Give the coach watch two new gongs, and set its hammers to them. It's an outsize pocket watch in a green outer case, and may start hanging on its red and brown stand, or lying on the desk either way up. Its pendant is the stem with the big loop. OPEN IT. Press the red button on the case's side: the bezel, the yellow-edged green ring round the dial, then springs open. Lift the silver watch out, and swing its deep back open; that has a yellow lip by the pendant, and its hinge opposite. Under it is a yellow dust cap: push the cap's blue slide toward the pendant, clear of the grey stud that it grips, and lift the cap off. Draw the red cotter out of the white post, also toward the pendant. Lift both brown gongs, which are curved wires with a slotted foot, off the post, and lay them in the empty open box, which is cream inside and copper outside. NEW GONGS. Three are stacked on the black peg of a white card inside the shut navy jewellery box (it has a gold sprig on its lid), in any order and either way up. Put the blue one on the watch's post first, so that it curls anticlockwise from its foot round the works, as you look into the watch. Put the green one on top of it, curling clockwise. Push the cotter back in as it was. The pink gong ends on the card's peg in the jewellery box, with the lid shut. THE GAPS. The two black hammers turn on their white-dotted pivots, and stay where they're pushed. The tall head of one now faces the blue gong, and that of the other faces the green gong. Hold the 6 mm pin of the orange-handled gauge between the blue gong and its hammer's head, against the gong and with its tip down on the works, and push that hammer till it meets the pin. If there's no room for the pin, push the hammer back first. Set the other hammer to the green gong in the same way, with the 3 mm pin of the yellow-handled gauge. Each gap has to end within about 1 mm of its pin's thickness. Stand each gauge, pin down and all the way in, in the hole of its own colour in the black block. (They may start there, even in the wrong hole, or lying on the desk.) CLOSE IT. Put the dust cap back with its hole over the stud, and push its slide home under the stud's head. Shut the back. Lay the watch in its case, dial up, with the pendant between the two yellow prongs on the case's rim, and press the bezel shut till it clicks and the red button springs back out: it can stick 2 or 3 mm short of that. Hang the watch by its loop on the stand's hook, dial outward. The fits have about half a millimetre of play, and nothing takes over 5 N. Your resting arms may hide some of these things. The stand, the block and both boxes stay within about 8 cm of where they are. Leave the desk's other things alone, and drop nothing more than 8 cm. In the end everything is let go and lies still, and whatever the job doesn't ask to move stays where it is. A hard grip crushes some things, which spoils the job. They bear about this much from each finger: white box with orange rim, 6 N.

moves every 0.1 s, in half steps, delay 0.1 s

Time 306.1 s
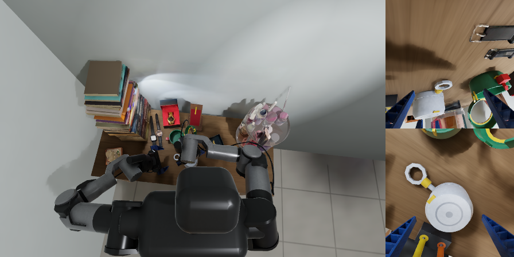C572 R504794296500600500589500545100e565721282 L467798300546584529472483594100e391714236

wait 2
R499522502
R499544502501498498500
R503556497
R502554494
R504542495
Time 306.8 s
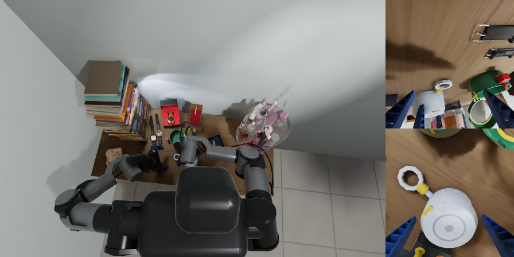C572 R503804297501600500589499546100e563723281 L467798300546584529472483594100e391714236

R502528494
R501520496
R501520496
R501514496
R501506496
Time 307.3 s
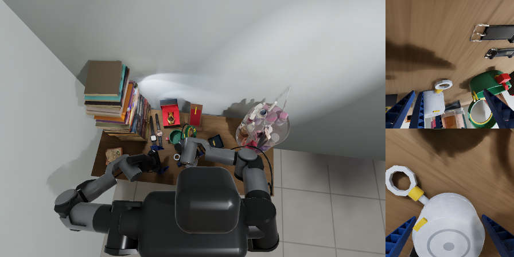C572 R504809296501600500589499546100e563725279 L467798300546584529472483594100e391714236

hold
hold
R500502500500500500473
R500500500500500500473
R500500500500500500485
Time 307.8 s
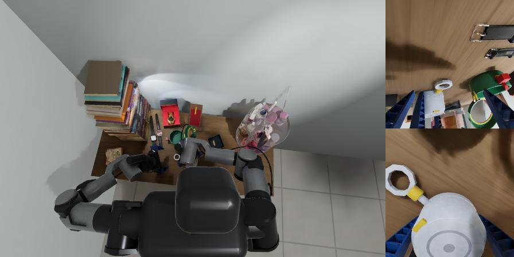C572 R504809296501600500589499546086e563725279 L467798300546584529472483594100e391713237

R500500500500500500488
R500500500500500500488
R500500500500500500488
R501474498 L524484491492508491500
R501450496498502501490 L546468479485516481500
R510418480489510507490 L567448472480524471500
R511442485492510506490 L548462479484518478500
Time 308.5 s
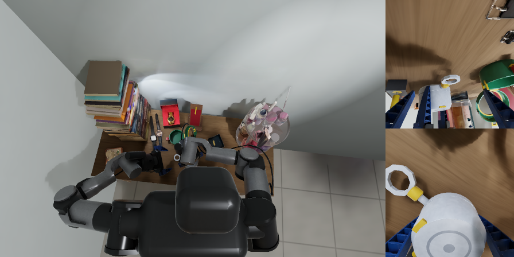C572 R505800292500600495590502543086e566723280 L477792295561578515481496598100e391713241

R517438478490512505490 L560454476481520473500
R528408450480522511490 L589436456473530458500
R535384440476528518490e589464502 L608418456472532448500
R540386437477534528490e618462484 L600424461475526451500
R542390444481540536490 L591432463479522454500
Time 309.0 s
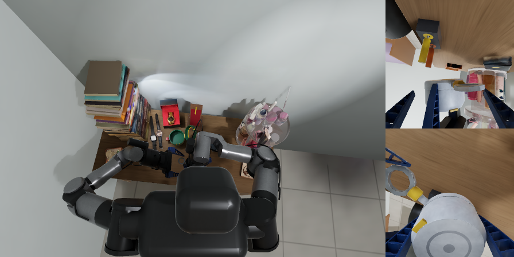C572 R512777279484596479596521521086e585718275 L499775284585550482509519598100e397718248

R538418451485544548490 L564452474485516466500
R531442461491546556490 L543468484491510476500
R524474476496546561490 L521486494497504489500
R516496490500544567490 L506498500
R510518501502542570490
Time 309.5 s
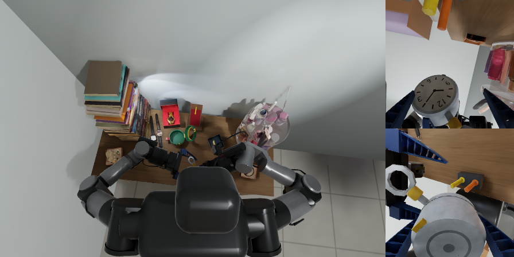C572 R516763272429570490571570488086e613716245 L509767280591532472521524595100e405727251

R505532512504540570490
R499536523504536568490
R495534530506534569490e408596390
R496528528506528554490e411584427
R495520524503522539490e426560461
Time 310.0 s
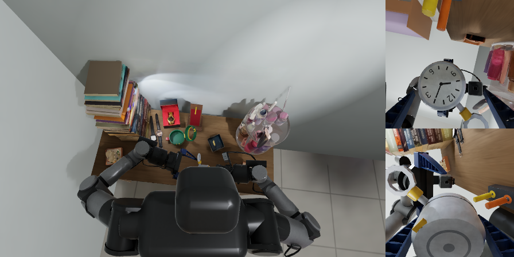C572 R515770276404523514521596482086e610725215 L509768280591532472521524595100e405727251

R498506514500510519490
R500498508500502506490
R501494504
R498492506
R499494504
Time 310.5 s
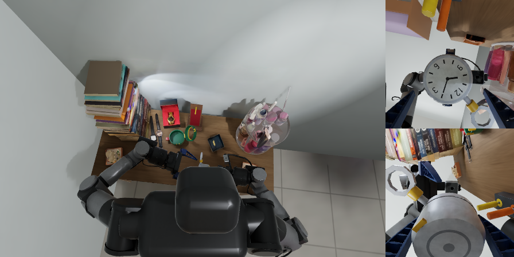C572 R515772277403516518513597482086e602731211 L509768280590532472521524595100e405727251

R499494504
R499496502
R499496502
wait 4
L521508492
L541516483498498501500
L539512481
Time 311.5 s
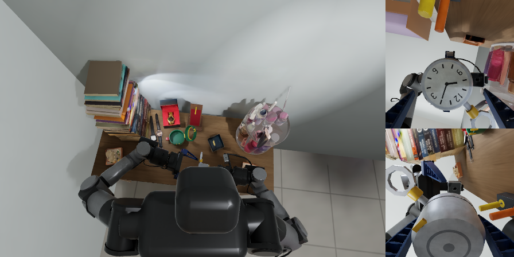C572 R515771277403515518512598482086e602731211 L513769279590533473520524595100e406728251

L529508488
L514506494
L505502497
hold
hold
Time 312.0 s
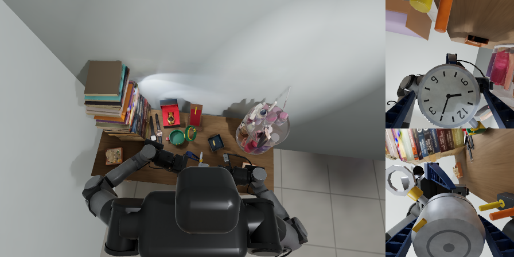C572 R515771277403515518512598482086e602731211 L516770277591532472520524595100e409730251

L500502500499500502474
L500502500499500502474
L501500498500500500485
L500500500500500500489
L500500500500500500489
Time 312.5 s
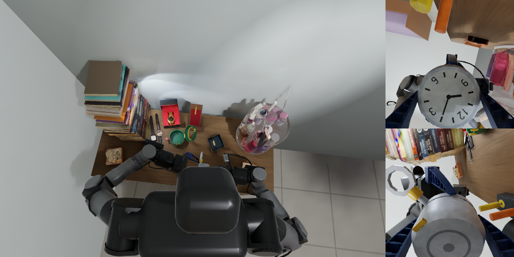C572 R515771278403515518512598482086e602731211 L516770278590533472520525595086e409730251

L500500500500500500489
R500500500500500500516
R502500501500500500516
R520500496498500499511
R540498491
R557498490
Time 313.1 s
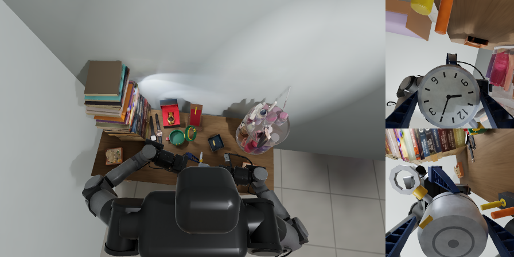C572 R518769277403514517511598482100e603730210 L516771277590533472520525595086e408729252

R564498488
R554500489 L496502507513506504490
R540502491 L493504515526514510490
R520504496 L487504529543526515490
R509506499 L480502538555534519490
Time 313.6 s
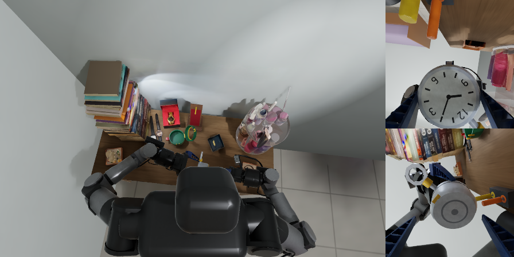C572 R529768275403515518511598481100e607726208 L515772280585544470529509595086e408726257

R502504499 L475498547561538519490
R502504499 L475492549564542517490
R502504499 L472490552564542517490
L469490553564542515490
L467494555562544515490
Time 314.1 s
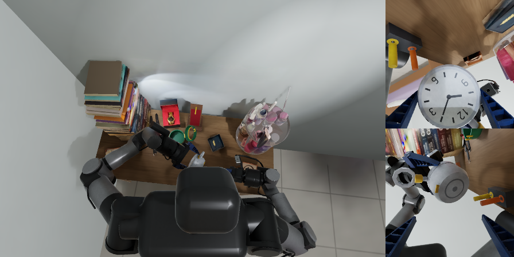C572 R530769275403515518511598481100e607726208 L507772293565573477563466570086e409716269

L464496556560544514490
L462498557560544514490
L461502559560544514490
L459510559560546516490
L459516561560544516490
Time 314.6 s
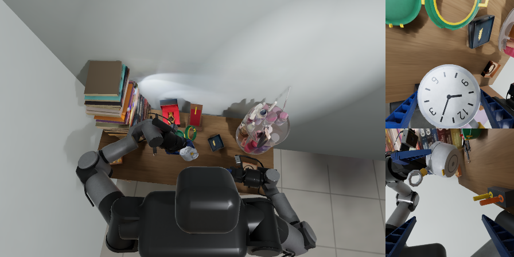C572 R530769275403515518512598481100e607726208 L496773308548588499587453512086e408709274

L459524561559542518490
L457532560561542521490
L461534553552538520490
L464536543545532518490
L474528532532522512490
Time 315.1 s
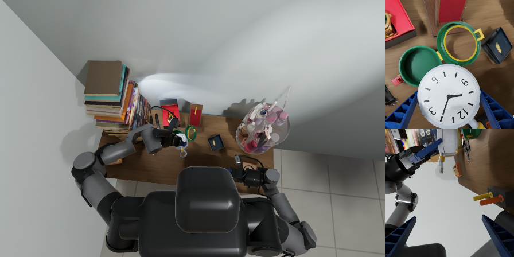C572 R530769275403515518512598481100e607726208 L486781323538588529588476459086e405707272

L482522519520514508490
L492508512511506504490
L496502505
hold
hold
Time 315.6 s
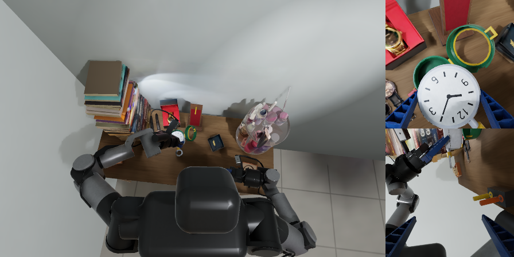C572 R530769275403515518512598481100e607726208 L483784325536587535586483452086e404708270

hold
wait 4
L501490511504504507490
L504482522507506512490
L502498534511506518490
L490522541513502525490
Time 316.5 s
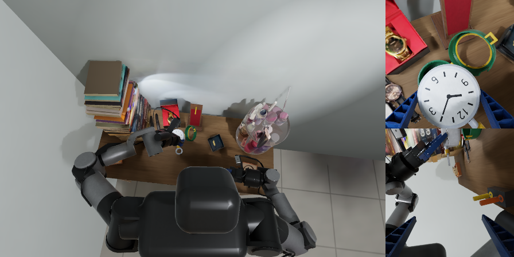C572 R530769275403515518512598481100e607726208 L483782330530587538586492449086e406708273

L491536522505500516490
L500536506
L500540500
L499542498
L499536498
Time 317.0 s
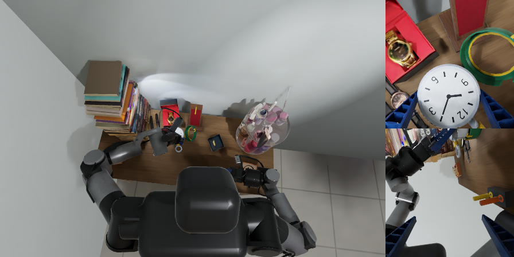C572 R530769275403515518512598481100e607726208 L482792333524588541586500449086e411711275

L499532498
L501520498
L501508498
hold
hold
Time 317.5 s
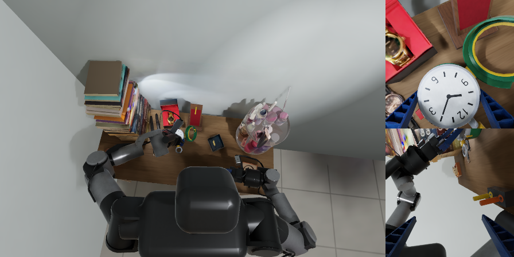C572 R530769275403515518512598481100e607726208 L482796333524588540586500449086e412714274

L500502500
L500504500
L500508500
L498510499
L499510498
L500510500
L500510500
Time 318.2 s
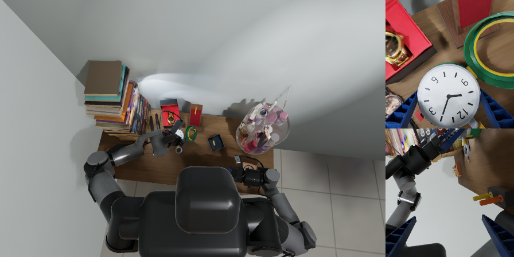C572 R530769275403515518512598481100e607726208 L482798333524588540586500449086e412715274

L500508500
L501508498
L501510498
L500506500
hold
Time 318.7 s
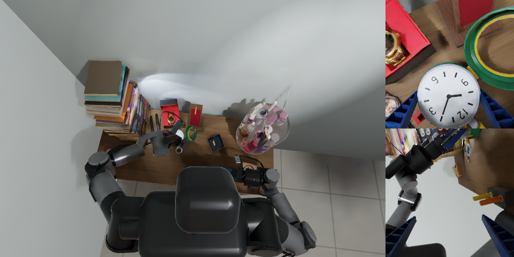C572 R530769275403515518512598481100e607725208 L482799333524588541586500449086e413715274

hold
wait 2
R489522515498510487460 L498502499500500500516
R479544529496520474460 L498502499500500500516
R460560548494532458460 L493482489500500500512
R457570552492532451460 L487464481
